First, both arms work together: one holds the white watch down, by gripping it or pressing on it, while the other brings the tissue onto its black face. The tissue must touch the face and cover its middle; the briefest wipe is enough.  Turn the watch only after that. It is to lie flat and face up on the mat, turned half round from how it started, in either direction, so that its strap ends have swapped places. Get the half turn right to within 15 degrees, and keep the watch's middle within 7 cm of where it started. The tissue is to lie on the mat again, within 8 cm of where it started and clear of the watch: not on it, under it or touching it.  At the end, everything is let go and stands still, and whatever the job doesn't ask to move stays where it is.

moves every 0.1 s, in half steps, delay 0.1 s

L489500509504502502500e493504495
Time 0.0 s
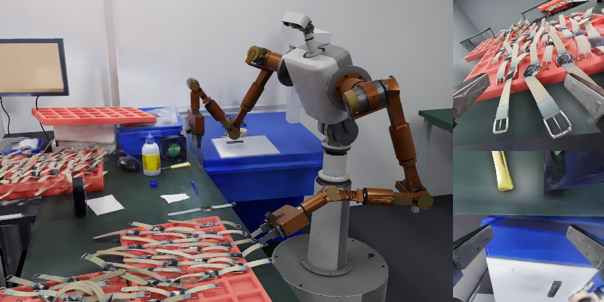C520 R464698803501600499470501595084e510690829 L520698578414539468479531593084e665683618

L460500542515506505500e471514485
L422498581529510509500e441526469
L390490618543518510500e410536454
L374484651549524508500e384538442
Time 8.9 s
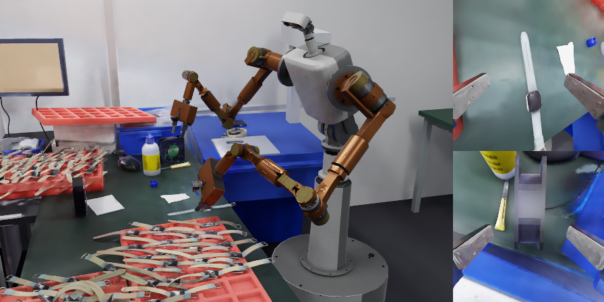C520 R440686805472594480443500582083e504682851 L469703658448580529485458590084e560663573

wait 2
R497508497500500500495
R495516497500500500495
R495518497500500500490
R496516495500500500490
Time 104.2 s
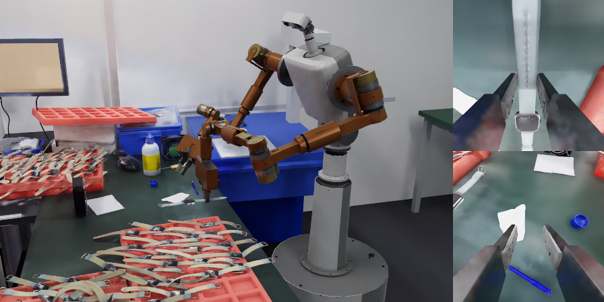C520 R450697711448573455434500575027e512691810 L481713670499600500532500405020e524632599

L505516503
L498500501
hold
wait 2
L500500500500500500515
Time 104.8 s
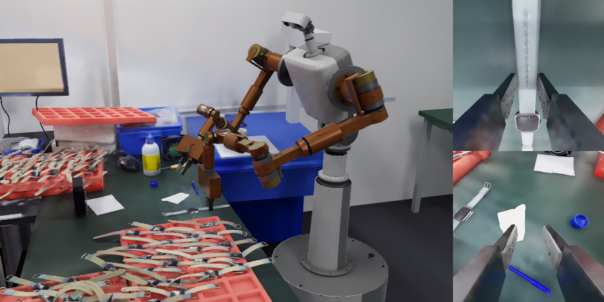C520 R450697711448573455434500575027e512691810 L483719671500600500532500405020e525636600

L500500500500500500515
L500500500500500500505
hold
hold
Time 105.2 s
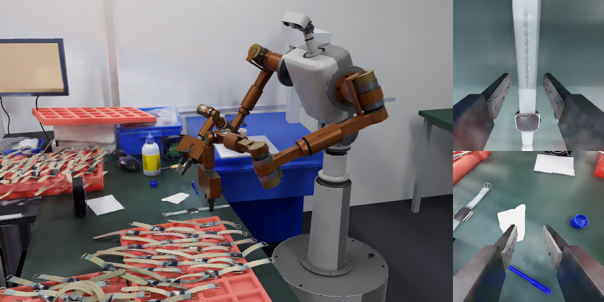C520 R450697711448573455434500575027e512691810 L483719671500600500532500405035e525635599

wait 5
L498456501e493480492
L498372501e479440481
L498352501e476428481
L496422498e488460489
L500484497
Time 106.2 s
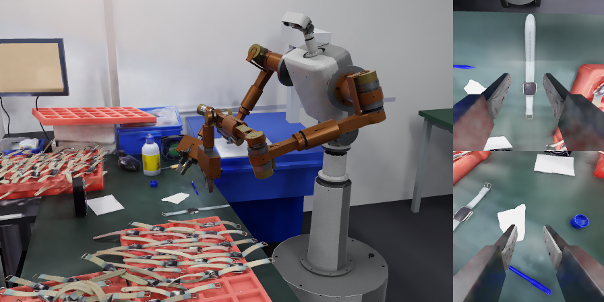C520 R450697711448573455434500575027e512691810 L482697672499600500532500405035e522627598

hold
hold
hold
hold
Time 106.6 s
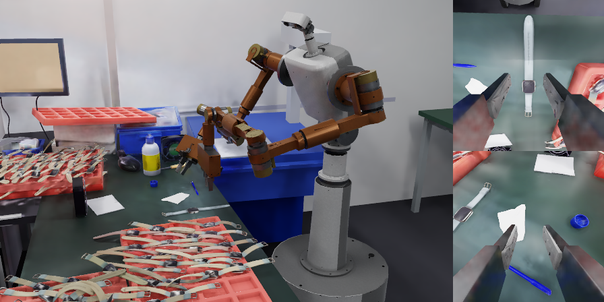C520 R450697711448573455434500575027e512691810 L482697671499600500532500405035e522626597

hold
hold
hold
hold
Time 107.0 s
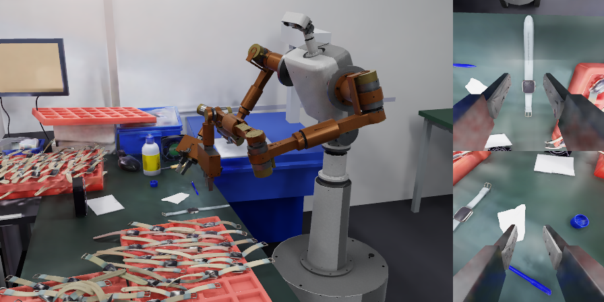C520 R450697711448573455434500575027e512691810 L482697671499600500532500405035e522626597

hold
hold
hold
hold
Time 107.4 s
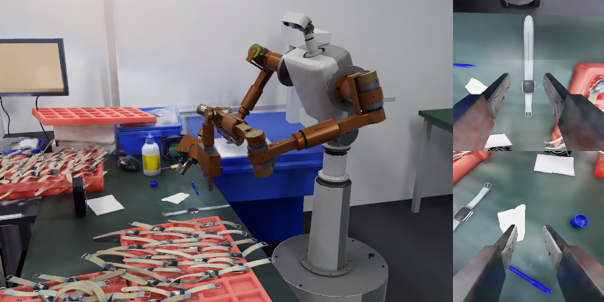C520 R450697711448573455434500575027e512691810 L482697671499600500532500405035e522626597

hold
hold
hold
hold
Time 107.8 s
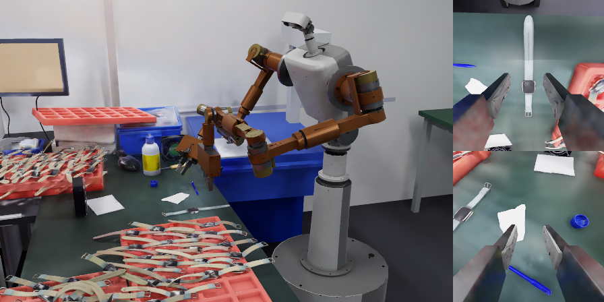C520 R450697711448573455434500575027e512691810 L482697671499600500532500405035e522626597

done
